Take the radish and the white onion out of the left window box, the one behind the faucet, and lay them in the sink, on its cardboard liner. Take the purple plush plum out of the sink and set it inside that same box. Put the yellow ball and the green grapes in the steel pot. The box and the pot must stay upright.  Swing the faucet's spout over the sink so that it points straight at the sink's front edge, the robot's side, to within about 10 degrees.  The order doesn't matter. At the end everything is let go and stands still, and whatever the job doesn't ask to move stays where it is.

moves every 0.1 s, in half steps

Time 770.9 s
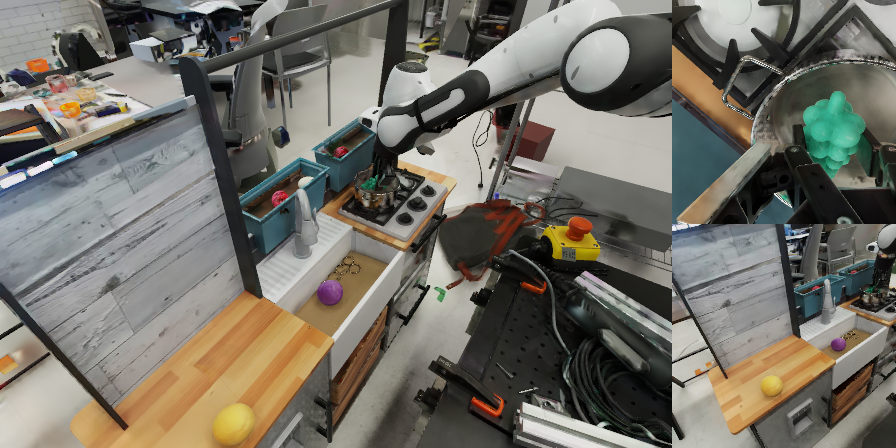C540 R533658470487598516515518403041e600545370

R488524515
R489522513
R489520511
R488520508
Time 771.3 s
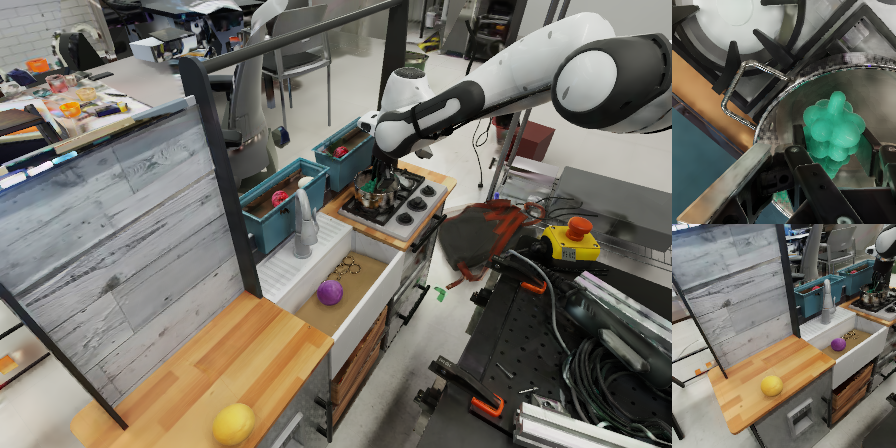C540 R533661471488598517515518403041e600550369

R489520506
R490514505
R490508505
R490504503
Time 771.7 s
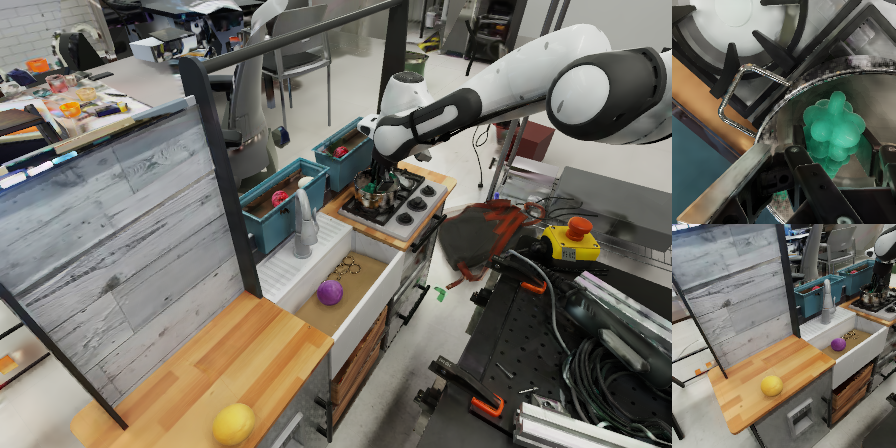C540 R532663472488598517515519403041e599554369

R489500502
R489500500
R490500498
R492500499
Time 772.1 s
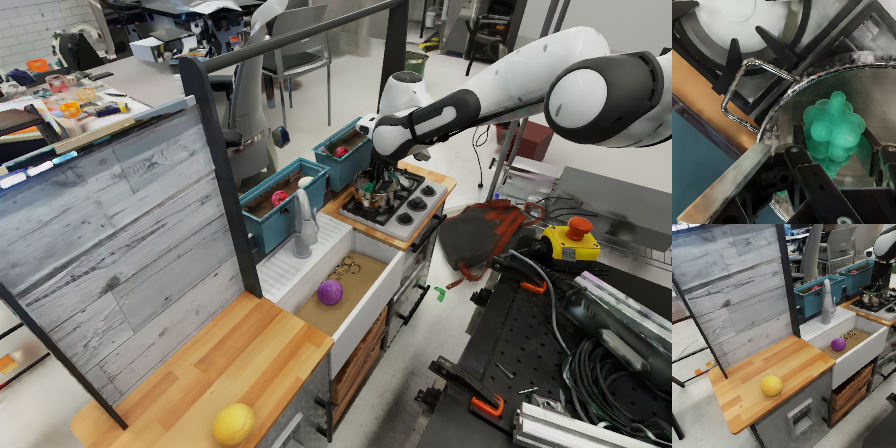C540 R531663472488598517516519403041e599555368

R496502499
hold
hold
hold
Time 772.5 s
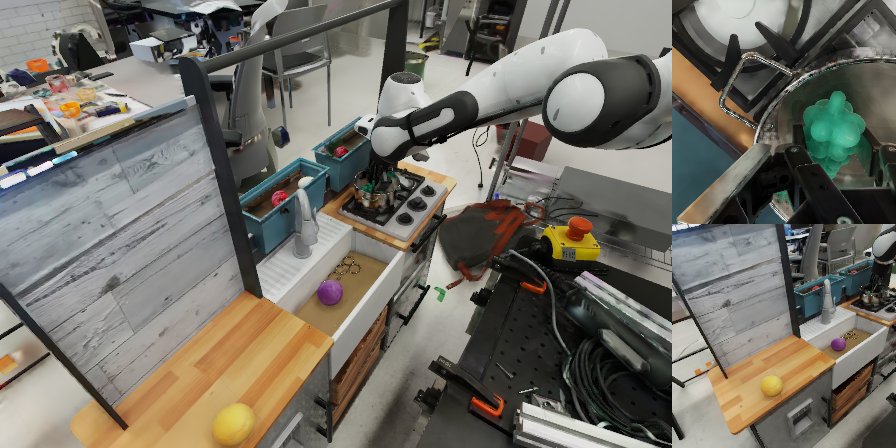C540 R531663472488598517516519403041e598556368

hold
hold
hold
hold
R498498499500500500514
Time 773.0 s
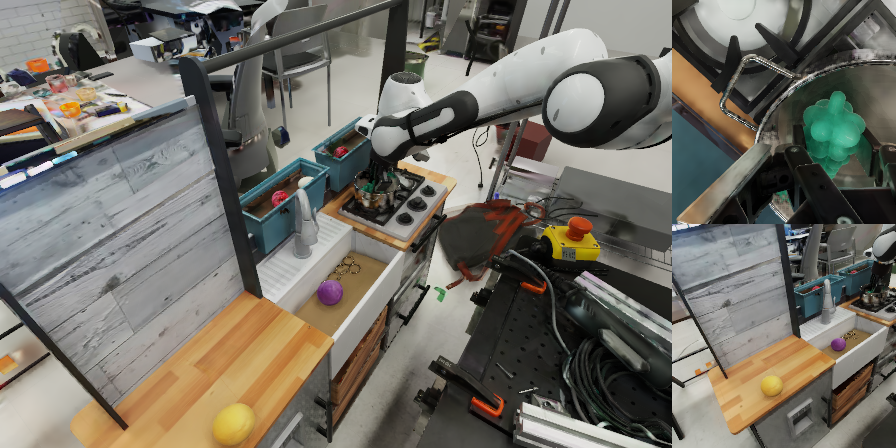C540 R531663472488598517516519403041e598556368

R498498499500500500508
R498498499500500500508
hold
hold
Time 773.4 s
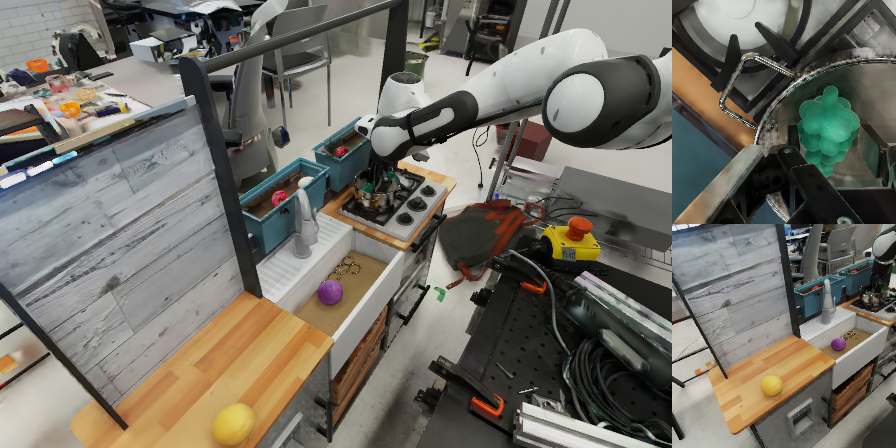C540 R531663472488598517516519403049e598555368

hold
R502478494
R504458491
R501424470499506502500
R499396448499512504500
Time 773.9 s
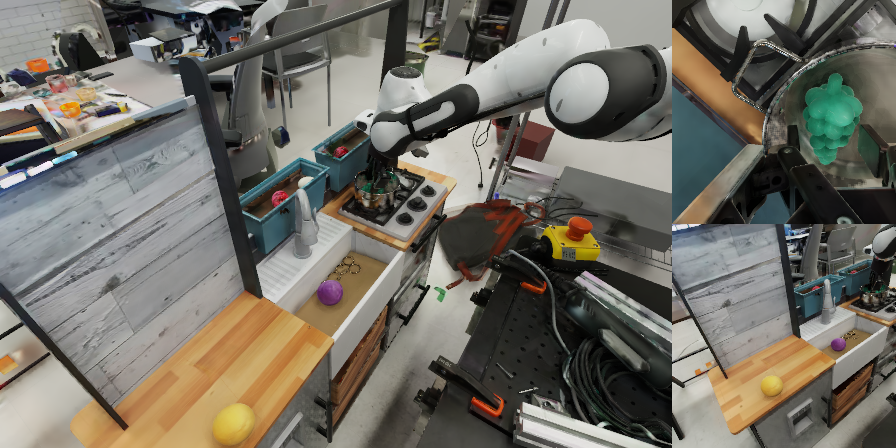C540 R529658472487597519516521403049e598550368

R500380423495526507500
R502376402493536508500
R502376385491544512500
R501380376491550512500
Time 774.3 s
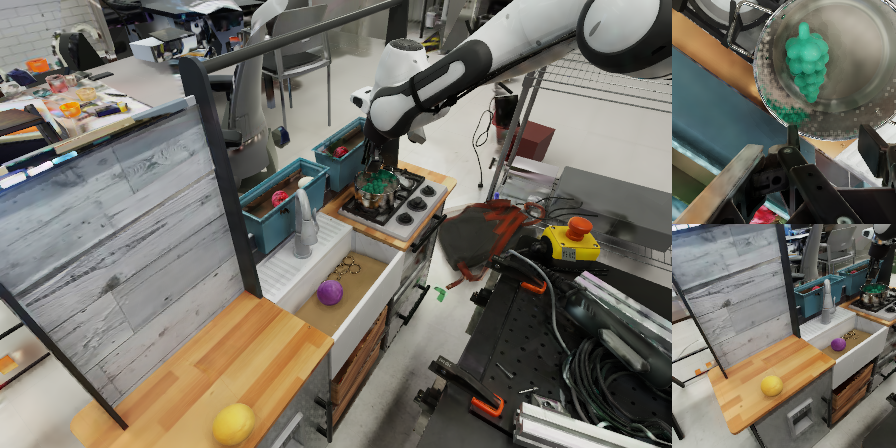C540 R524643466484597519502520402049e598531368

R494386373491554512500
R485388374491556512500
R464396383493556512500
R450402392494556515500
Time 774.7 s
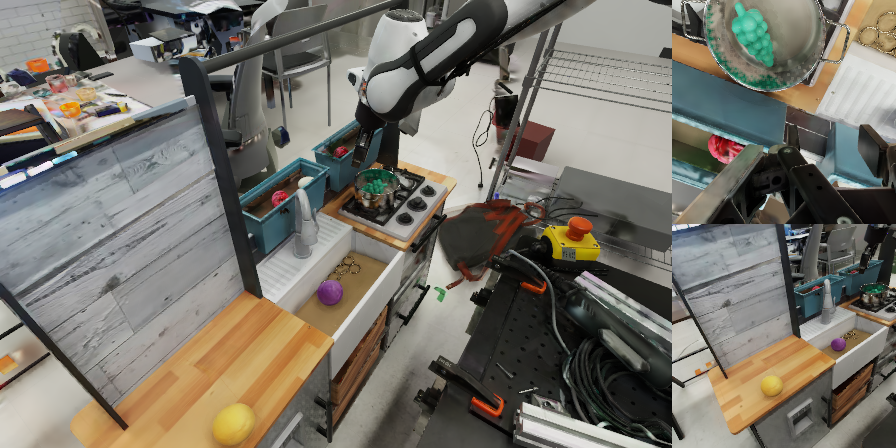C540 R516625451481596520473515405049e596511359

R426422413494556515500
R411440431496556516500
R407470457497550514500
R406494476496546511500
